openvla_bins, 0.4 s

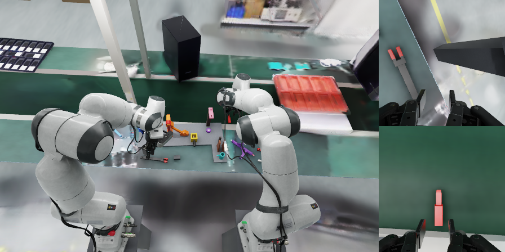R 279 -76 1396, -2 53 85, 100 -1 3, 38. L -218 160 1149, -19 83 53, -42 42 -81, 39. Camera 1185, 2 -53 -85

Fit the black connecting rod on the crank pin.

128 128 128 128 128 128 108 116 127 160 183 133 58 111
